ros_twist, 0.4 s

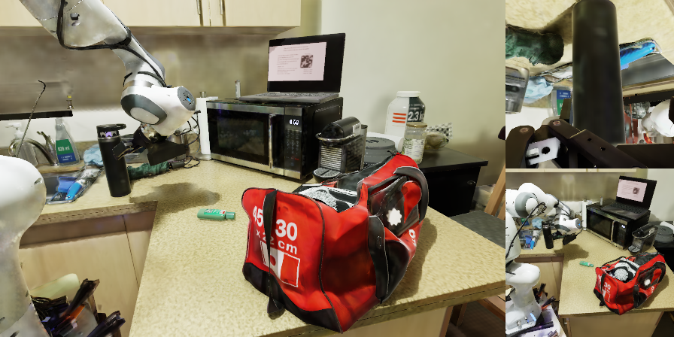R 375 446 172, -27 79 -54, -95 -32 1, 88. Camera 89 -506 427, 62 70 -34, 74 -67 -3

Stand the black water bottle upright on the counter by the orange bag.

twist: {linear: {x: 0.000, y: -0.002, z: -0.003}, angular: {x: 0.00, y: 0.01, z: -0.01}}
gripper: {position: 0.088}
